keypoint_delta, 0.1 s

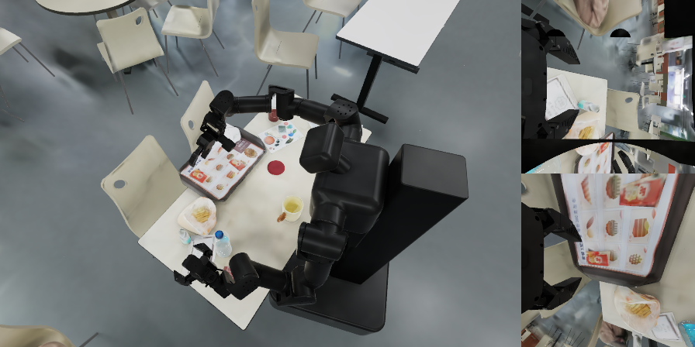R -305 1232 828, -43 87 -22, -42 -42 -81, 89. L -298 1198 352, -67 59 45, 54 -2 84, 108. Camera 1312, 0 85 53, 100 0 0

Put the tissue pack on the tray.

R522501522501504491500492487
